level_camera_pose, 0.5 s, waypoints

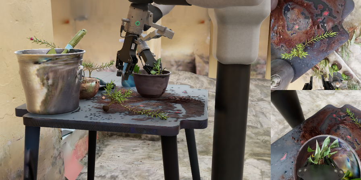R 99 230 1431, 39 71 -58, -85 3 -53, 21. L -40 164 1057, -24 97 9, 54 21 -81, 27. Camera 323, 0 20 98, 100 0 0
R525557608539571442415503447021 L490541514476597509554521419027

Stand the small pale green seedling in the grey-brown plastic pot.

R525558608540571442416503446040 L491542515476597509548520415027
